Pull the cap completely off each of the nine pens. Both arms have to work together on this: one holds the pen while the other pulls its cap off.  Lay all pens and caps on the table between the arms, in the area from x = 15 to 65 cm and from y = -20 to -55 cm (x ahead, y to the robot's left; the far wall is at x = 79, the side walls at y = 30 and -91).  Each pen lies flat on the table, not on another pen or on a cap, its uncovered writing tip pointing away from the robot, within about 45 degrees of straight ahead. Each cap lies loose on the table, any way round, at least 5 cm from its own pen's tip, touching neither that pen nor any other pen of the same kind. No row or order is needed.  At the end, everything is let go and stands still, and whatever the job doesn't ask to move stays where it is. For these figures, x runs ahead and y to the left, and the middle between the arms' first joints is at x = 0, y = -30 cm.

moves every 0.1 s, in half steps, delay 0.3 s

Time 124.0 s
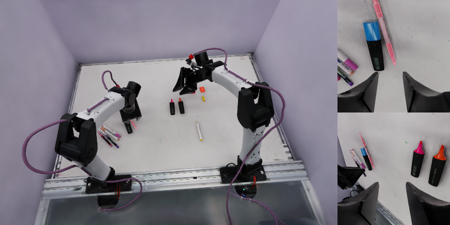C560 R512689382428567519569572510045 L455704350484596522592506540039

R484446486504496513500 L483486505510498493500
R484446488505496511500 L492490508510500493500
R484448488505496511500 L491494505510500493500
R484448488505496511500 L490494503510500493500
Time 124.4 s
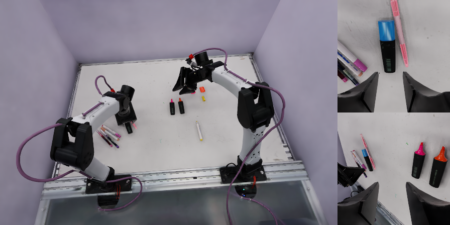C560 R512688382428566519569572510045 L449707347483596522591506542039

R484448488505496511500 L491490507510500493500
R484448488505496511500 L494486510510500493500
R484448488505496511500 L495486512510500493500
R484450488505498511500 L494488508510500493500
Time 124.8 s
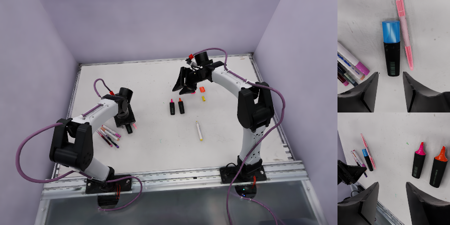C560 R512688382427566519568572510045 L448710346484596522591506541039

R487460491503498510500 L498484507510498493500
R490478494502498506500 L501480510510498493500
R493496498 L504474513510500493500
R494500502 L504472513510500493500
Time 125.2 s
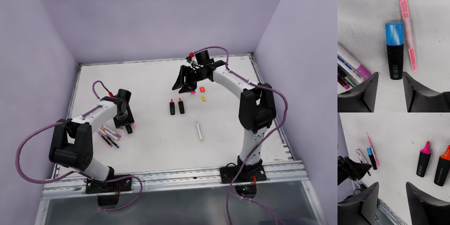C560 R511684381425563520566574511045 L446712345484596522591506541039

R494502502 L503472512509498493500
R494500502 L503472512509498493500
R494502502 L503474510509498493500
R494502502 L503472512509498493500
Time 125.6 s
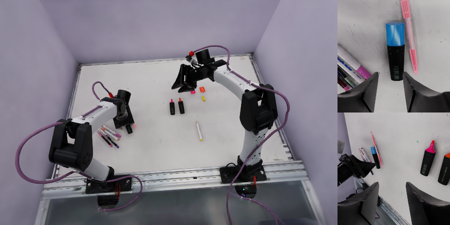C560 R511682381424562520565575512045 L446712345484596523591505541039

R494500502 L503472512509498493500
R494500502 L501472512509498495500
R494502502 L501472510509498495500
R494502502 L501472510509498495500
R494500502 L501472510509498495500
R494502502 L501472510509498495500
R494502502 L501472512509498495500
R494500502 L503476510509498495500
R494502502 L502482508505498495500
R494502502 L504490505
R494502502 L504492505
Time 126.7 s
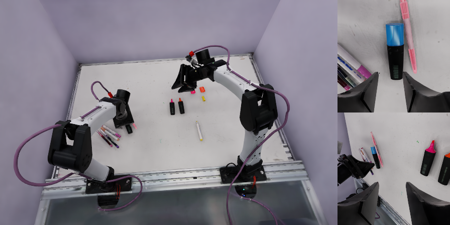C560 R511682381424562520565575512045 L446711346485596525591504541039

R494502502 L504492505
R494500502 L504492505
R494502502 L504492505
R494502502 L504490505
